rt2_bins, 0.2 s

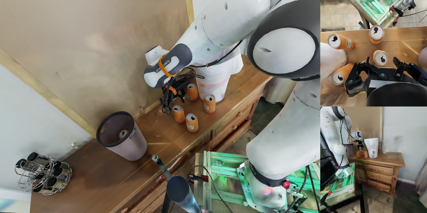R 397 -250 134, -18 19 -97, 72 69 0, 86. Camera 229 228 725, 34 -60 -73, -94 -21 -27

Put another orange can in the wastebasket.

0 128 128 120 128 128 128 4
